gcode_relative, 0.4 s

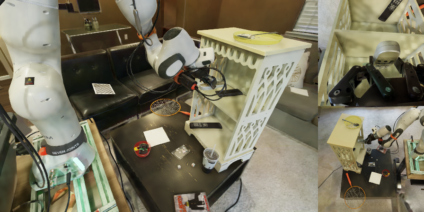R 650 -43 540, 67 -6 -74, 7 100 -1, 46. Camera 82 -498 900, 42 70 -58, 85 -52 -1

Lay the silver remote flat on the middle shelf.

G91 G1 X28.8 Y-15.7 Z-33.4 A0.0 B-0.3 C-1.7 S6.0
